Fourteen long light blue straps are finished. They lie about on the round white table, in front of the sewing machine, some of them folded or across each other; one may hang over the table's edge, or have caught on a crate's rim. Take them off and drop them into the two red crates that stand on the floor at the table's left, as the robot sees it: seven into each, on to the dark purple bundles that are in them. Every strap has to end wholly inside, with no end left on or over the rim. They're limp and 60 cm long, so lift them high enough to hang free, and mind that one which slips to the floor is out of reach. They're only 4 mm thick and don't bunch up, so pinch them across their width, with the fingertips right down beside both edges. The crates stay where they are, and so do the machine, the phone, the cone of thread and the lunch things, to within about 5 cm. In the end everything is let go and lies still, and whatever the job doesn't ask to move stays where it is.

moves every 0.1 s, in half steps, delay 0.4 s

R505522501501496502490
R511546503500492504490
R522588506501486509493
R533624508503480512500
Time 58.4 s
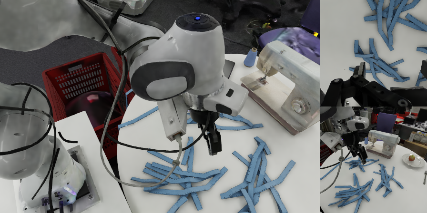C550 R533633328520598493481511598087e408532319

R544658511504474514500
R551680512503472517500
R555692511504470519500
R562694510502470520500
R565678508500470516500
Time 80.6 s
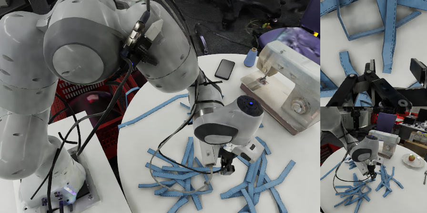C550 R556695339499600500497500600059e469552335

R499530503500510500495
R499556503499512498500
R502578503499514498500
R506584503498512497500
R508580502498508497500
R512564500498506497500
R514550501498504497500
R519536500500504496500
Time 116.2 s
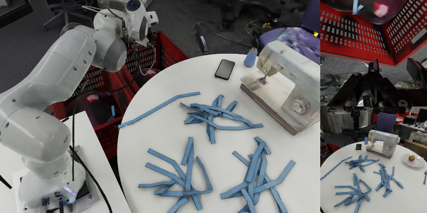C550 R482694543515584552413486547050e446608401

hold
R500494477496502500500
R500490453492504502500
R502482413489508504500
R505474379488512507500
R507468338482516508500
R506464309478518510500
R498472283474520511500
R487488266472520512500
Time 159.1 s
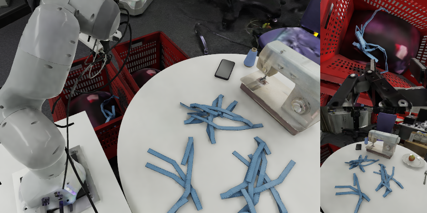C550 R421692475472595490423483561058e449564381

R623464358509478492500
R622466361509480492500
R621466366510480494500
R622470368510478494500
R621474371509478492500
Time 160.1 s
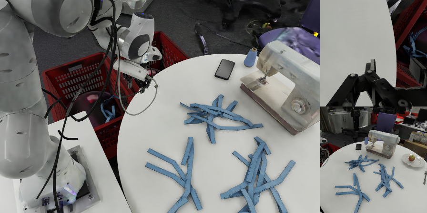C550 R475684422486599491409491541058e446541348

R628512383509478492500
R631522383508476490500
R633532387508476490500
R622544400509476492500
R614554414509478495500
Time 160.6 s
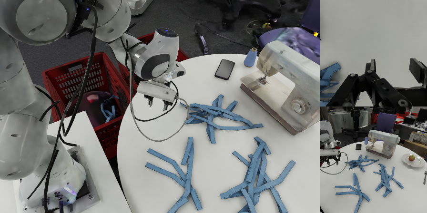C550 R500684396492600494405494531058e444538340

R598556438508480498500
R586552456508482498500
R567544479507486500500
R552536490506488499500
R539524503504490500500
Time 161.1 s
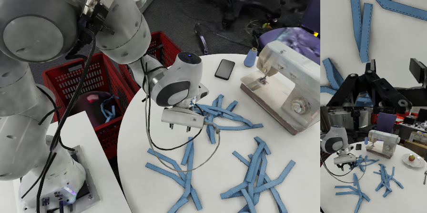C550 R521688372499600496402500521058e451540334

R528518509504492500500
R522514510504492500500
R519512509504492500500
R519512509504494500500
R519512509504494500500
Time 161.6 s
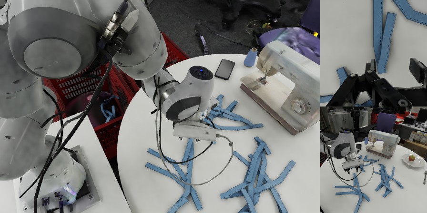C550 R529693365500600498401501516058e459544331

R517512509503494501500
R513510506
R508506505
R502502503
hold
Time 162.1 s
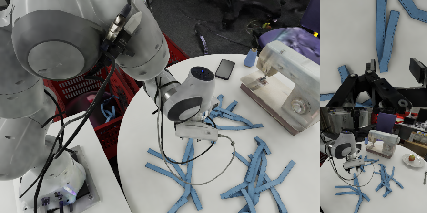C550 R531694366501600499401501514058e460544331

R496496500
R497496499
R496496498
R496496498
R496496498
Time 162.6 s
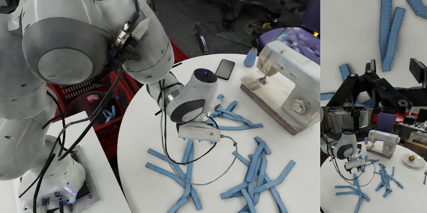C550 R532695367500600500401500513058e462546330

R496496498
R496496498
R496496498
R496496498
R496496498
R496496498
R496496498
R496496498
R496498498
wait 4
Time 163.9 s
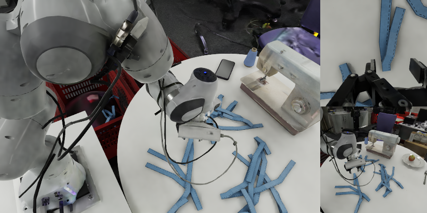C550 R532695367500600500401501513058e462546330

hold
R503516501500504500500
R503530501
R503556501500506500500
R504580502501506502500
R505586509
R507584512
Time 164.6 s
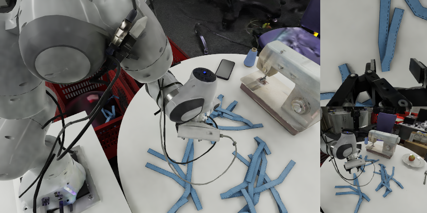C550 R532695367500600499401501513058e462546331

R514568515
R517554513
R520540514
R519532512
R519524512
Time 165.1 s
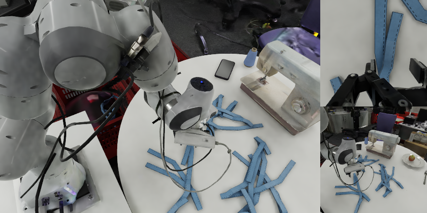C550 R529704365499600498401499516058e467550331

R518522510
R516520511
R516520511
R512518509
R509514507
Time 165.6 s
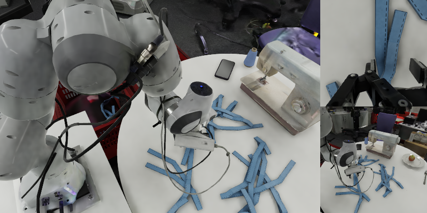C550 R530708365498600499401499516058e470552332

R506508503
hold
hold
R499496498
R497496499
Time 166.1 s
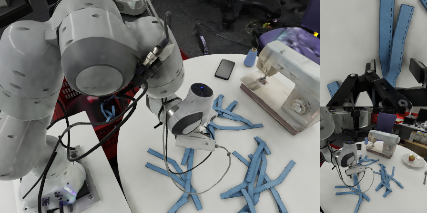C550 R531710367499600499401500516058e472554333

R496496498
R496496498
R496496498
R496496498
R496496498
R496496498
R496496498
R496496498
R496496498
R497496499
R497496499
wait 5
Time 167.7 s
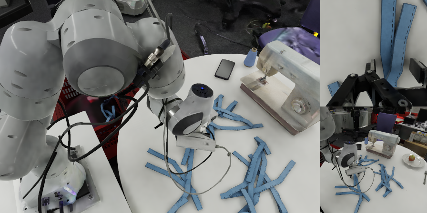C550 R532711367500600499401500516058e473555333

R500502500500500500460
R500502500500500500460
R500502500500500500460
R501500502502500499460
R501500502502500499463
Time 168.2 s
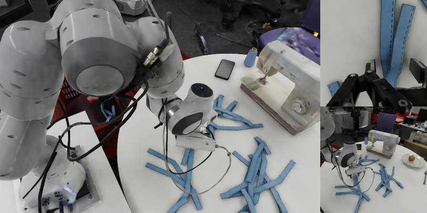C550 R532710366500600499401500516056e472554333

R500502500500500500473
R500502500500500500480
R500502500500500500480
R500502500500500500480
hold
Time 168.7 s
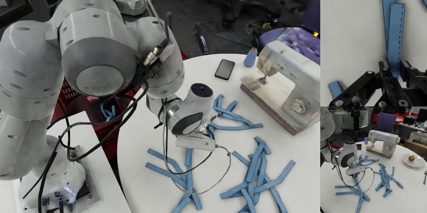C550 R532710367500600500401500516020e472554333

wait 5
R500490500
R500478500
R500452500
R498428501
R494390501
R490362499
R482330501
R473310502
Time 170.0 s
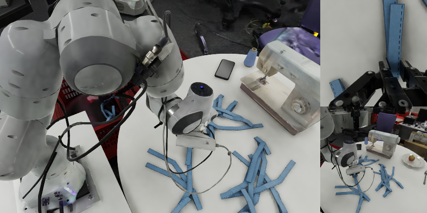C550 R532708367501600500401501516020e470553332

R466298506
R463294508
R459294513
R456298516
R452304533
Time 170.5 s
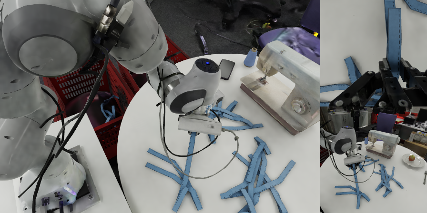C550 R533684369501600500402501518020e454542331

R446308550504494502490
R432322577504494502490
R421332595505492504490
R409352614505494504490
R400366626505496504490
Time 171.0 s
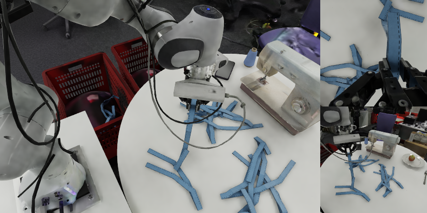C550 R528648371501600498402502519020e426533334

R400394626505498504490
R403414622506498506490
R418438604506498506490
R432452589507498508490
R451466566505498509490
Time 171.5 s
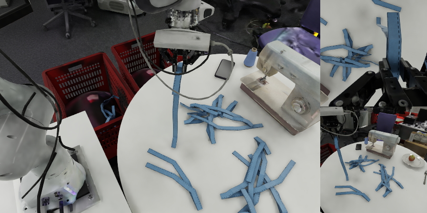C550 R514620388503600497401503517020e407533335

R463474552505498509490
R476480538505498509490
R481484530505498509490
R483486526505496509490
R485488525505496509490
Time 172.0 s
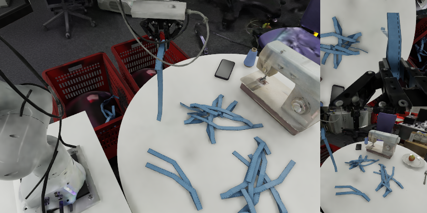C550 R502611403504600497402504517020e402533335

R485488525505496509490
R485488525505496509490
R489490520504496507490
R495494515503496505490
R500498507
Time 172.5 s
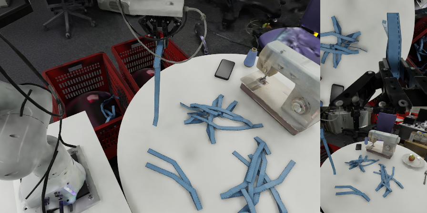C550 R501610404504600497402504517020e402533335

hold
hold
hold
hold
hold
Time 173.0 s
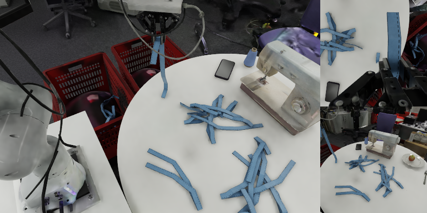C550 R498608407500600499401501517020e402533336

hold
hold
hold
hold
hold
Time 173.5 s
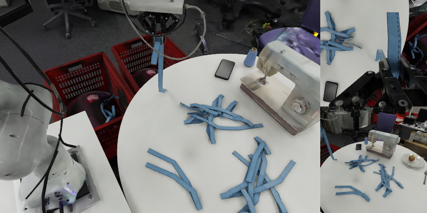C550 R499608407500600499401500515020e403533336

hold
hold
hold
hold
hold
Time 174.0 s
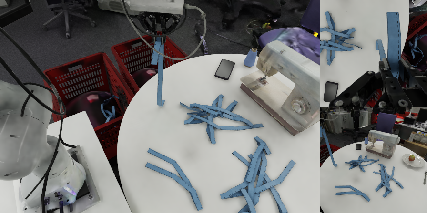C550 R499608407500600499401500516020e403533336

hold
hold
hold
hold
R485504518
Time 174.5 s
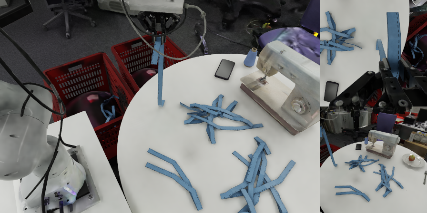C550 R499608407500600499401500516020e403533336

R470504536501496502490
R444502570500492504490
R421500598500490507490
R400498626499488510490
R389498647500488512490
R385500659501488513490
R387504662500488516490
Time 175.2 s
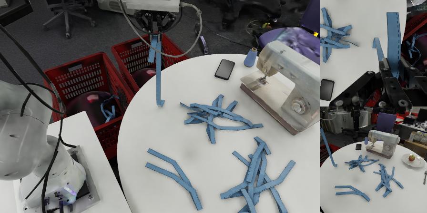C550 R494609412499600500401499512020e403533336

R386510660501488518490
R389518658500488519490
R388532652498488517490
R387544650498486517490
R382562646500486516490
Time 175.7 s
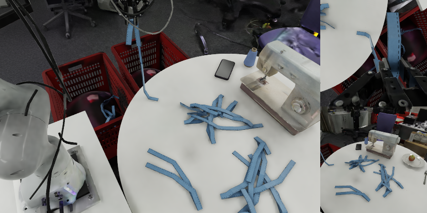C550 R471608437494600499400494502020e407533339

R381576645500488516490
R379594637501488518490
R376608629501488518490
R376624617500488516490
R376636605502488515490
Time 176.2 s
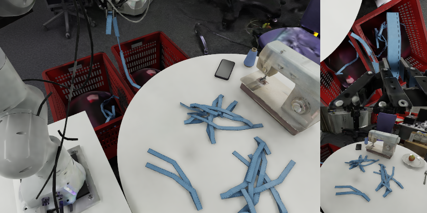C550 R448615460487599497401486491020e425535347

R380648592501488513490
R383656578501488513490
R388664566500488512490
R388668559500488512490
R396660552501490509490
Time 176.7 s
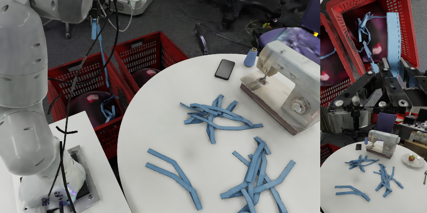C550 R425634477478597495405477480020e441545362

R403650548501490509490
R420626542500492504490
R432606538500494504490
R449580532
R462562530
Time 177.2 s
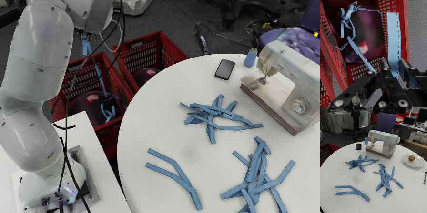C550 R405661484470595492410469470020e446558378

R473546525502498496530
R477538520502498496530
R481532518502498496530
R483530515502500496522
R485528514501500495513
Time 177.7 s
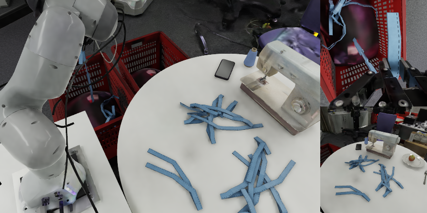C550 R396675487466593490413464467020e447568386

R485528514501500495505
R484528512
R486530511
R486526511
R489518509
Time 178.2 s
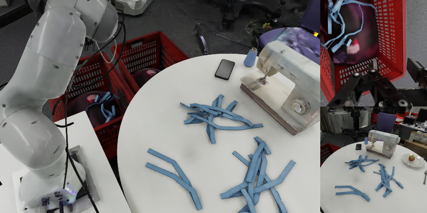C550 R395676488465593491413464467050e446569387

R496508505
hold
R504496500
R504496500
R502496496
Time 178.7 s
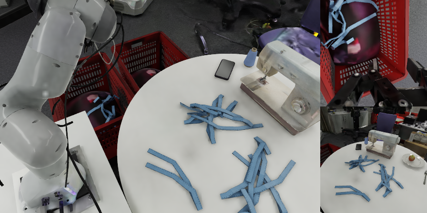C550 R393680490467594491412466466050e445571389

R501498495
R501498495
R501498495
R501498495
R501498495
R501498495
R501498495
R501498495
R501498495
R501498495
R500498496
R500498496
R498496497
R499496498
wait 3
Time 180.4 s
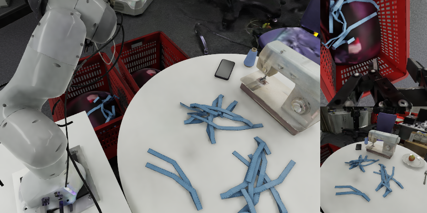C550 R393680490467594491412466467050e445572390

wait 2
R506502499e503500498
R526504496502498499500e508496493
R556508493e515492486
R593514489505494497500e522484478
R632520480508492493500e530478468
R666522470509492492500e534472459
R691524457511492491500e538464450
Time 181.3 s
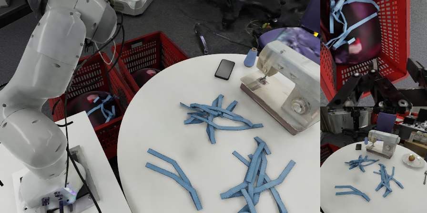C550 R395680490468594491412467467050e446571389

R712524442511490491500e539458440
R728524421511490491500e538454434
R740520398511490491500e534450424
R747516375513492490500e530446417
R748512349513492490500e523442410
